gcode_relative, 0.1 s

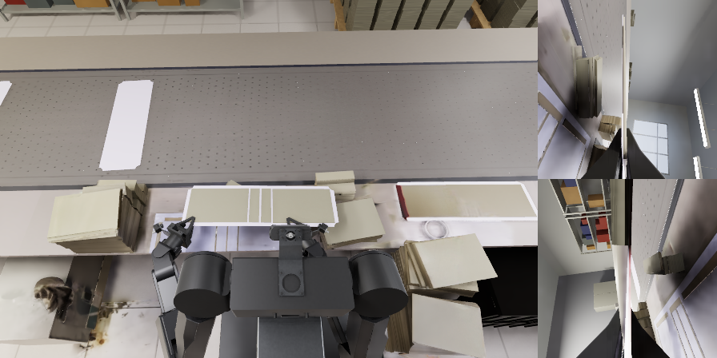R 305 -27 145, 85 50 -14, -17 2 -99, 2. L 311 335 146, 87 -48 -13, 16 1 99, 2. Camera -159 43 1249, 50 0 -86, 0 -100 -1

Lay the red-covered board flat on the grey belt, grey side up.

T1 G91 G1 X4.5 Y-5.4 Z3.8 A0.0 B-0.3 C-0.6 S0.0
T2 G91 G1 X5.1 Y-5.3 Z4.1 A0.1 B-0.4 C-0.3 S0.0
